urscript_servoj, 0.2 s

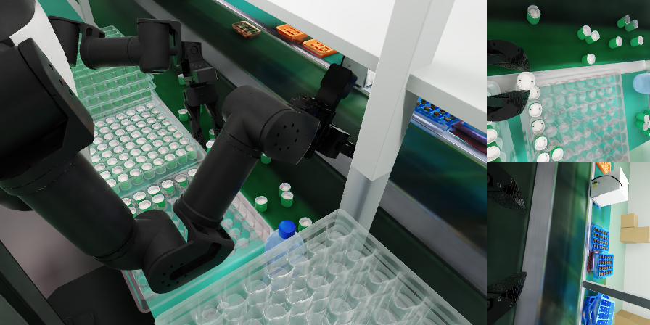R joints -21 -7 1 -122 -2 83 11, 594 -228 219, 80 11 -59, 15 -99 1, 92. L joints -32 39 -46 -110 -14 40 -78, 396 75 97, -8 -49 -87, -99 16 0, 30. Camera 51 -633 756, 39 62 -68, 84 -54 -1
servoj([-0.3626, -0.1237, 0.0138, -2.1321, -0.0272, 1.4497, 0.2007]) # right
rq_move(0) # right
servoj([-0.5521, 0.6806, -0.7947, -1.9176, -0.2411, 0.6965, -1.3598]) # left
rq_move(172) # left

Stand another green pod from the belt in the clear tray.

servoj([-0.3905, 0.7097, -0.7908, -2.1711, -0.3097, 0.8752, -1.3024]) # left
rq_move(202) # left
